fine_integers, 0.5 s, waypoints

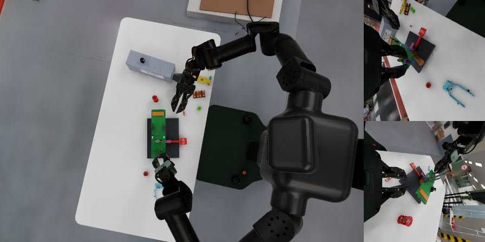R 428 -108 76, 19 86 -48, 88 -36 -30, 15. L 458 142 120, 39 -32 -87, 64 77 0, 21. Camera 368 57 1193, 2 -11 -99, -98 -22 1
42773,-10769,7620,-19149,-10588,-8617,1505,45831,14232,11987,9016,24783,-2383,2071

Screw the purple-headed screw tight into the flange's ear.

42764,-10765,7594,-19160,-10581,-8632,1514,45811,14207,12055,9833,24504,-2621,0
